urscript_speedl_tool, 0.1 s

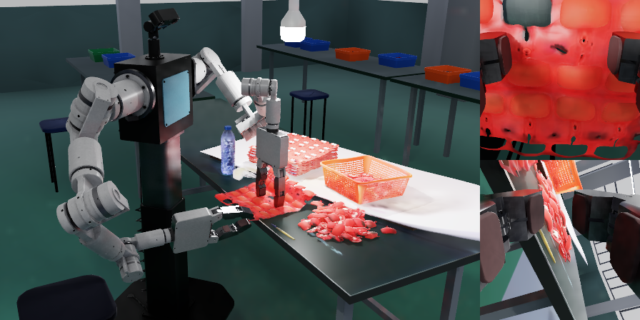R 31 810 1625, 90 -1 43, 15 -93 -33, 38. L 119 841 1853, -2 100 1, 53 2 -85, 102. Camera 865, 0 34 94, 100 0 0

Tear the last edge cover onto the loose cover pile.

speedl(in_tool([0.198, -0.104, -0.019, 0.09, 0.26, -0.70]), a=5) # right
rq_move(61) # right
speedl(in_tool([0.000, 0.000, 0.000, 0.00, 0.00, 0.00]), a=5) # left
rq_move(0) # left
